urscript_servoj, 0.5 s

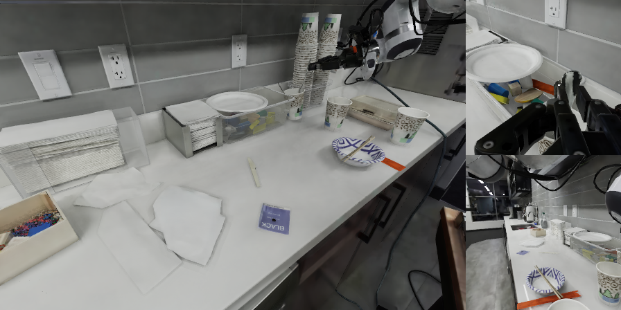R joints -24 39 -37 -91 101 93 59, 632 -432 214, 86 44 -25, 45 -89 -2, 17. Camera 395 498 405, 45 -70 -55, -84 -54 0
servoj([-0.4223, 0.6821, -0.6460, -1.5848, 1.7615, 1.6219, 1.0316])
rq_move(207)

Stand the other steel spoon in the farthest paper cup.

servoj([-0.4684, 0.7330, -0.6119, -1.6176, 1.8015, 1.5800, 0.9192])
rq_move(255)
